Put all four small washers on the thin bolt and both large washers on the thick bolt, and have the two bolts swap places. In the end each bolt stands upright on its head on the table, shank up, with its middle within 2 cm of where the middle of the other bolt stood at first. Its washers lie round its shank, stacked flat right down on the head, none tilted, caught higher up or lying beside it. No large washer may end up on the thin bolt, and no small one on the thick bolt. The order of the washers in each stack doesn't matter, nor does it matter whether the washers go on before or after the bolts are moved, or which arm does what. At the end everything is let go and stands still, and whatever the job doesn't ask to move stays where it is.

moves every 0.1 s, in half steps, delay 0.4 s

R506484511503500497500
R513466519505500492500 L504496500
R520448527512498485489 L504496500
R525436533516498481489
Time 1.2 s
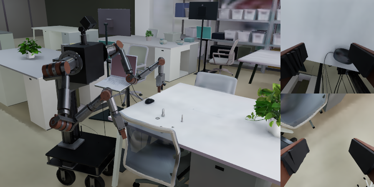C520 R472693591530595490530481407072e391670582 L547694803501600500464500407072e484664790

R525432540519498476487
R523432545522496473490
R522428543523498475494e509502507
R526422542523498475500e517498506
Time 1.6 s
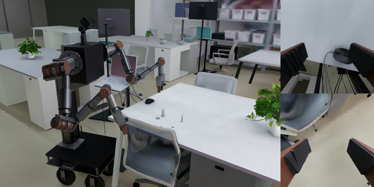C520 R474685595535593496530485406064e393670583 L546694803500600500464500407072e484664790

R528422541518496474500
R525424544517498477500
R512456521508500488500
R500490500
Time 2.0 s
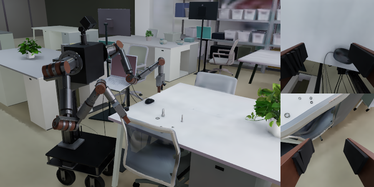C520 R480669606553583513530496405052e396669583 L547694803500600500464500407072e484664790

Re506508511
Re519526534
Re522534543
Re522534543
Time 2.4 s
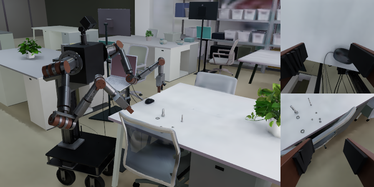C520 R484658611561576521530502405052e394661574 L547694803500600500464500407072e484664790

R508500504502500499500e501502502
R527506509508500497500e510510515
R554512518514502497500e521522533
R578524531520502497500e535530549
R598536547522500496500e544534567
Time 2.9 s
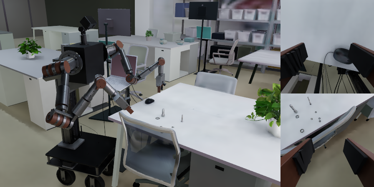C520 R483659611561577521531501405052e393660571 L547694803500600500464500407072e484664790

R609552564523500498500e553536581
R616566587521498499500e560532593
R615580615515492501500e566526604
R608588643509488501500e569516611
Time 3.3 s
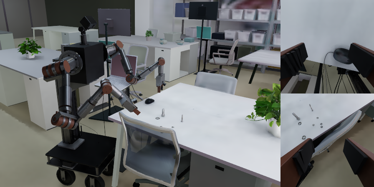C520 R497663616563572528530511405052e398664579 L547694803500600500464500407072e484664790

R596590667503486501500e566506616
R578588687496480501500e565496619
R558578698489476498500e560486616
R539566697485474495500e551480609
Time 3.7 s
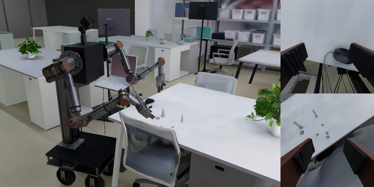C520 R524681640562568539534522409052e412670602 L547694803500600500464500407072e484664790

R521554684483472494500e543476599
R509542663482474492500e535474587
R501528634484478491500e525476572
R496518598487482494500e517480551
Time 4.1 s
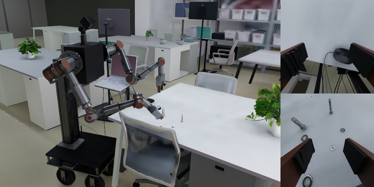C520 R537699679556570544549515414052e424669625 L547694803500600500464500407072e484664790

R497510556492490496500e510488528
R499502522e503496509
hold
hold
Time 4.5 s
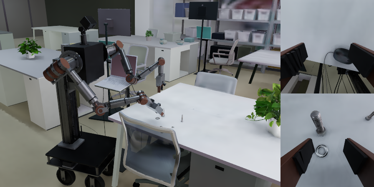C520 R538706705553572544562503422052e429665640 L547694803500600500464500407072e484664790

hold
hold
R500512494e494504496
R496536489e487512494
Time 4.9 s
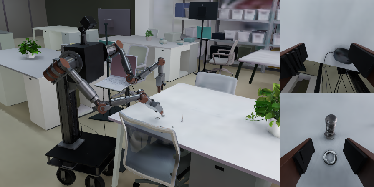C520 R538707711552573544564500424052e431664643 L547694803500600500464500407072e484664790

R491544488e485514493
R493526494e492508495
R499506498
hold
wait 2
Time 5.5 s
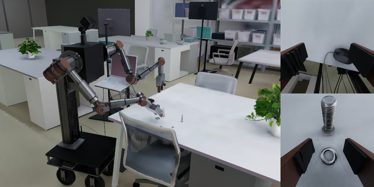C520 R537712709553573544564500423052e429665642 L547694803500600500464500407072e484664790

R499502498
R499504496
R499504496
R499504498
R499504498
R499504496
R499504496
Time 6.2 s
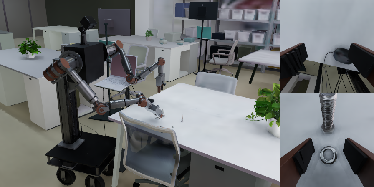C520 R537713709553573544564500423052e429665642 L547694803500600500464500407072e484664790

R499504498
R499504498
R499504498e502500489
R499504496e501498487
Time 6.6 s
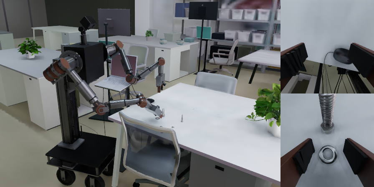C520 R537714708553573544564500423052e429666642 L547694803500600500464500407072e484664790

R499504496
R499504498
R500504500
R500504500
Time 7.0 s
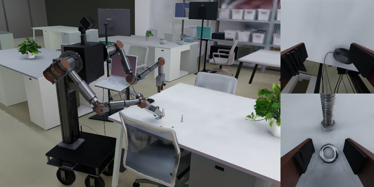C520 R536715708552573544564500424052e428666641 L547694803500600500464500407072e484664790

R499502503
R500502504
hold
R500502500
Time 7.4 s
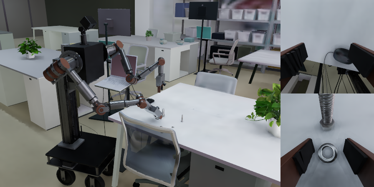C520 R537715708553573544564500423052e429666640 L547694803500600500464500407072e484664790

hold
hold
R500498500
R497496499
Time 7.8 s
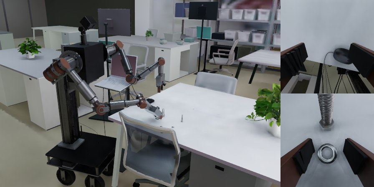C520 R537715708553573544564500423051e429666640 L547694803500600500464500407072e484664790

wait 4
R500502500500500500493
R500502500500500500493
R500502500500500500483
R500500500500500500485
R500500500500500500495
R500500500500500500495
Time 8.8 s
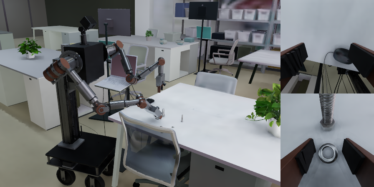C520 R536715708553573544564500423047e429666640 L547694803500600500464500407072e484664790

R500500500500500500495
R500500500500500500506
R500494500
R500488500
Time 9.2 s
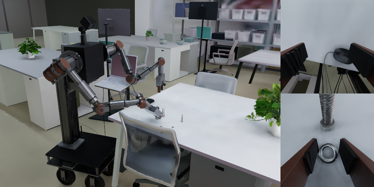C520 R536715708553573544564500423036e428666640 L547694803500600500464500407072e484664790

R500476500
R502468499
R504458500
R505452502
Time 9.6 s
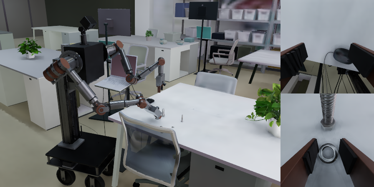C520 R536715708552573544564500423036e429666640 L547694803500600500464500407072e484664790

R508444504
R508440504
R508440504
R508442504
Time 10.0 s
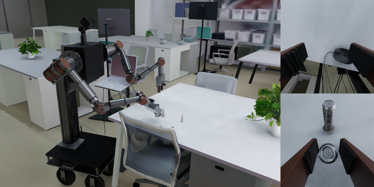C520 R536707708552573544564501423036e430664640 L547694803500600500464500407072e484664790

R505466502
R504490500
hold
hold
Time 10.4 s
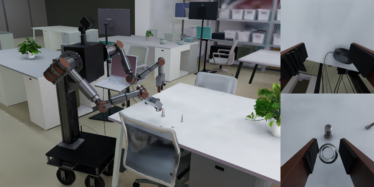C520 R537696709552574544564500423036e433661639 L547694803500600500464500407072e484664790

hold
R508500505e505494507
R530504519e518478525
R552506536e529460545
R552508549e533450554
R539508547e527452550
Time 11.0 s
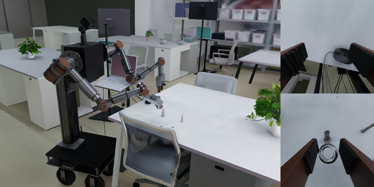C520 R538694709552573544564500423036e435659640 L547694803500600500464500407072e484664790

R523504532e516468532
R508500516e507486512
R501498504
hold
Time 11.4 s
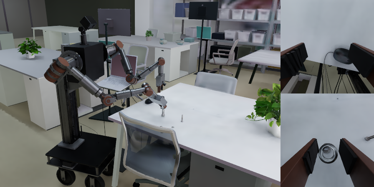C520 R548696717553573544564500423036e440652649 L547694803500600500464500407072e484664790

hold
hold
R499502498
R497502499
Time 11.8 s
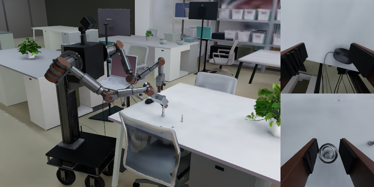C520 R549696719552573544564500423036e442649652 L547694803500600500464500407072e484664790

R497504499
R497504497
R497504497
R497502497e503500484
R497502497e504498482
R499502496
R497502497
R497502497
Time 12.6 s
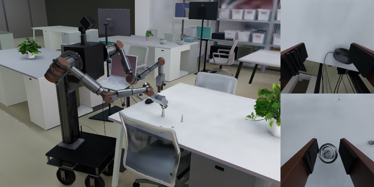C520 R548697719552573544564500423036e442649651 L547694803500600500464500407072e484664790

R497502497
R497502497
R497502497e503498484
Re503496486
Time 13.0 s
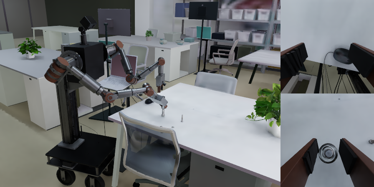C520 R548697719553573544564500423036e442649649 L547694803500600500464500407072e484664790

R500500496
hold
hold
hold
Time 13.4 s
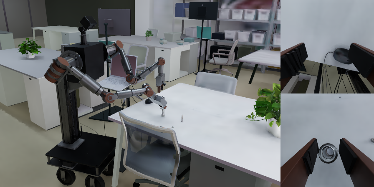C520 R547698718552573544564500423036e442650647 L547694803500600500464500407072e484664790

hold
R503500501
R504498500
R503496503
R503498503
R503498503
R505498502
